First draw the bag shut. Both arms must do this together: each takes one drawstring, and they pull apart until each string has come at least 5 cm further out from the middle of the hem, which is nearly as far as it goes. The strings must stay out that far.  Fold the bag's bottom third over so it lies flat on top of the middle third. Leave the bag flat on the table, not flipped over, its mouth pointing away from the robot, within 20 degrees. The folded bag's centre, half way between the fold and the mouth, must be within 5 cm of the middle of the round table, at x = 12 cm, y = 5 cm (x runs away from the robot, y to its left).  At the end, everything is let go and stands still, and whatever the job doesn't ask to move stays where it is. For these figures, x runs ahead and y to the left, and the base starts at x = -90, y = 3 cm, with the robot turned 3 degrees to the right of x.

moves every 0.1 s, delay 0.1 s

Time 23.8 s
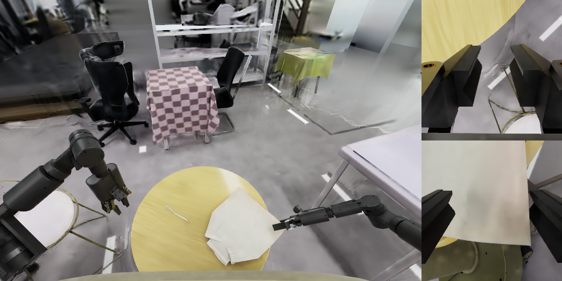C539 R567693344422562507556564552062e647609276 L412665348500600501448501414026e373607298 E500539

R500478498500498498479
R497478496500497496484
R489480497501495489477
R482483496500492483489
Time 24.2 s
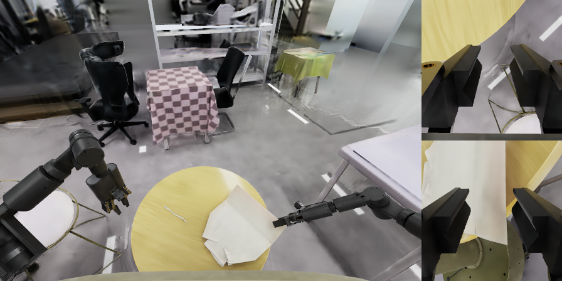C539 R566684342425566505558562553036e650603277 L412665348500600501448501414026e373607298 E500539

R474485499501490477485
R470488501502489473495
R470492505503490472500
R470494506502491471500e432486553
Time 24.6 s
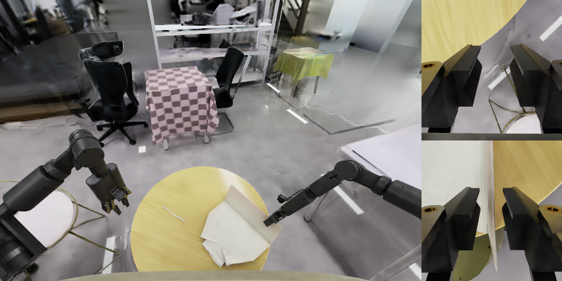C539 R555679341453588497570539560020e641593293 L412665348500600501448501414026e373607298 E500539

R469495507500492470500e413487549
R469496507499494471500
R474497505499496477500
R479498504499497483500
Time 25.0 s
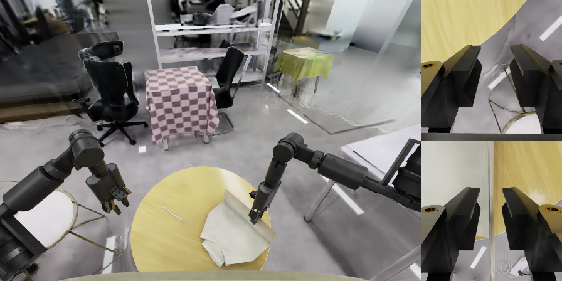C539 R543678344494600493574509567020e609586311 L412665348500600501448501414026e373607298 E500539

R489497503499498491500
R497496500
R500495500500500500480
R501495500500500500480
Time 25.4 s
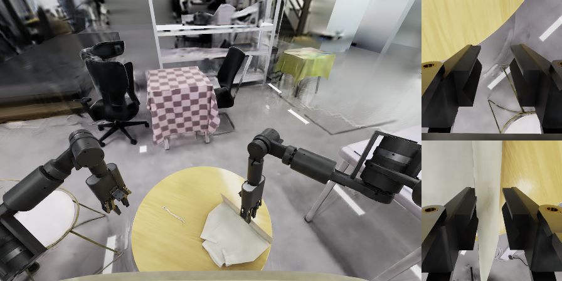C539 R539677344506599492574501567015e592583313 L412665348500600501448501414026e373607298 E500539

R500497500500500500490
R500500500500500500493
R500500500500500500494
R500500500500500500494
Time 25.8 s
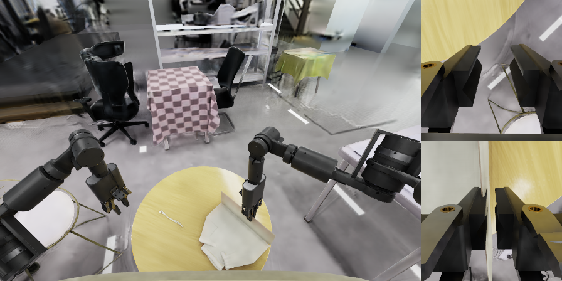C539 R540676345507600493573500568006e593582314 L412665348500600501448501414026e373607298 E500539

R501500505500507500507
R503500509500515500500
R503499509500521500500
R502499509500524500500
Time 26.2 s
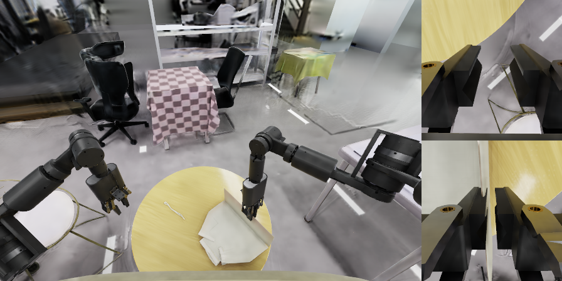C539 R540676346506599491583501556007e592583314 L412665348500600501448501414026e373607298 E500539

R500499505500527500500
R498500500499529500500
R495501494499528500500
R491500489499528500500
